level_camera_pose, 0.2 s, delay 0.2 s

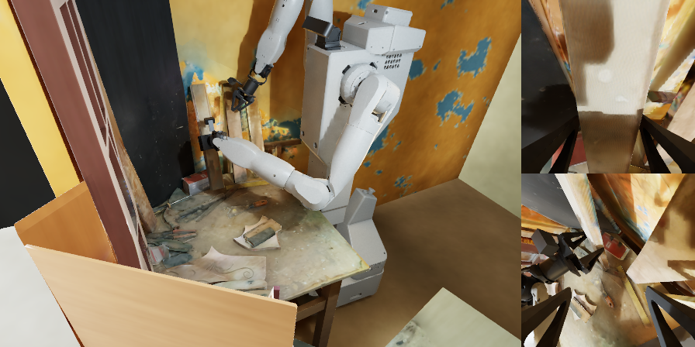R -110 569 1364, -56 80 -20, 26 40 88, 90. L -240 702 1293, -37 45 81, 91 1 41, 70. Camera 981, 0 56 83, 100 0 0
R472642591444580480526540588090 L440675573463545581591501541070

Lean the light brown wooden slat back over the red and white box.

L440681574463544581591501541064
